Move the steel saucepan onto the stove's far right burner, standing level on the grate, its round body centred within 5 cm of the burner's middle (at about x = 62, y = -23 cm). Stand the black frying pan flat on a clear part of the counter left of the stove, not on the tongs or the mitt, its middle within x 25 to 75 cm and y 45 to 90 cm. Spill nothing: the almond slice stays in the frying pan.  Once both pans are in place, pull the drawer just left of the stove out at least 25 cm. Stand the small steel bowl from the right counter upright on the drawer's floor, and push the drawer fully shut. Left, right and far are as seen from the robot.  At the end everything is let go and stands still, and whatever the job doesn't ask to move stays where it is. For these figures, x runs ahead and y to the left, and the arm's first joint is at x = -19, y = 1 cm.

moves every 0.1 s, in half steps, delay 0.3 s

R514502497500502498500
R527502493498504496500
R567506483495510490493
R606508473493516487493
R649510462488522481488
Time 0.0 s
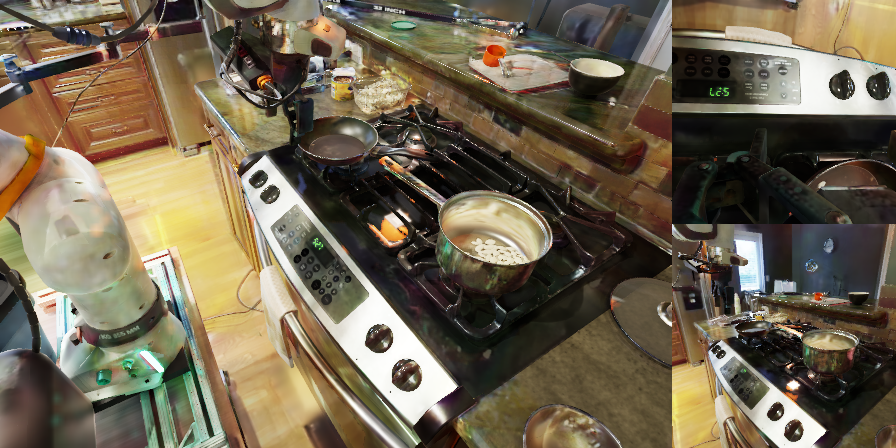C543 R471596414485598512444482581089e388509333

R674512457486526479494
R690512456484528478488
R695514457482528478493
R697514459482528478488
R697514461484528478493
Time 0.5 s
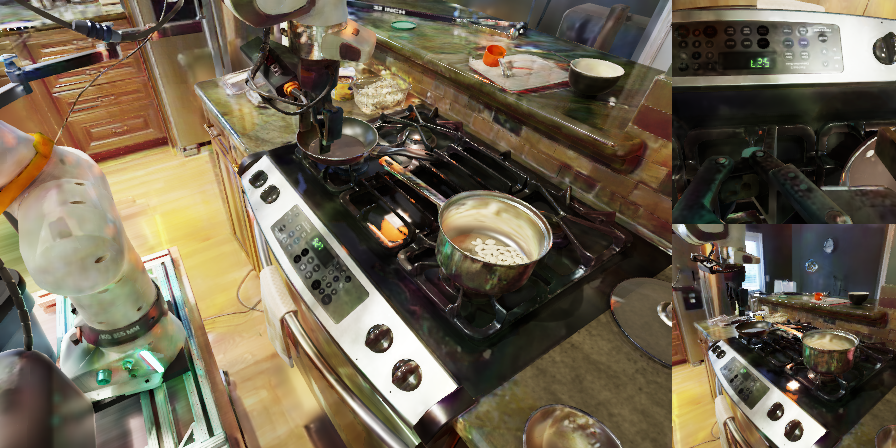C543 R490598408496600509451490586074e394508338

R697514461484528478488
R699514459484528478493
R691512462484528478489
R683512464486526479494
R660510471488522481492
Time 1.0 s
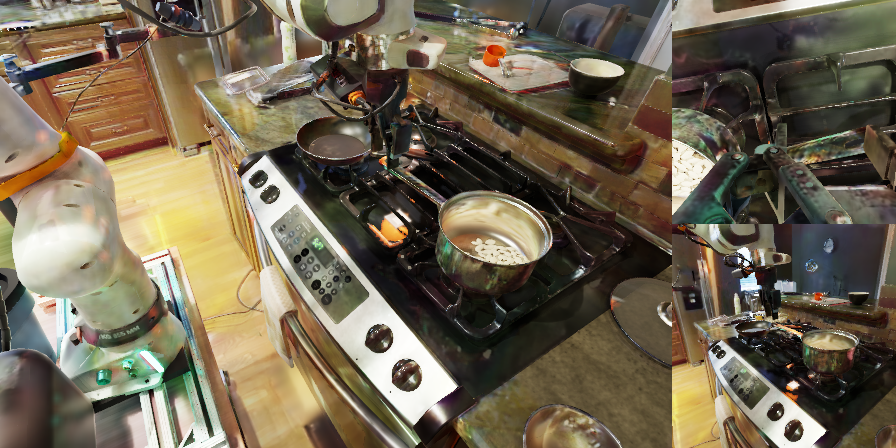C543 R522601399511599499465505594058e411506348

R638508475490520483500
R605504481493514487500
R579500488493512491500
R553496492495508492500
R536494494495504494500
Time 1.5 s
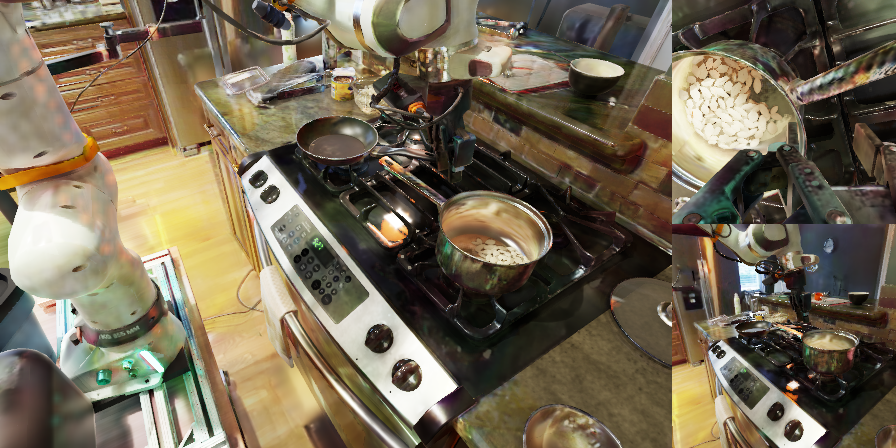C543 R549604393520597489479515597046e428508355

R524494495497504494500
R517494494
R515494494
R515494494
R513496495
